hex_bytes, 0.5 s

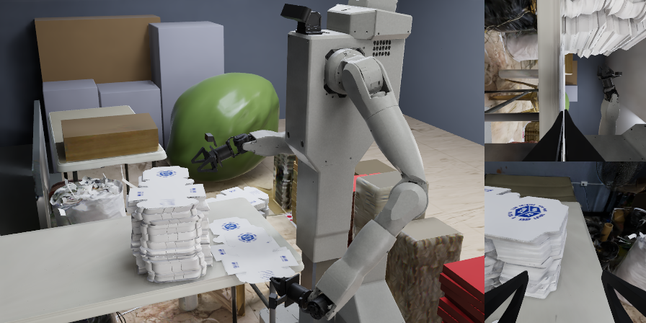R -184 749 2010, -89 34 -32, -34 -2 94, 89. L 107 1000 1559, -67 0 74, 0 -100 -1, 2. Camera 1009, 0 34 94, 100 0 0

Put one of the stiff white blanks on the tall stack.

800800800800800800026803984808808802803FFF
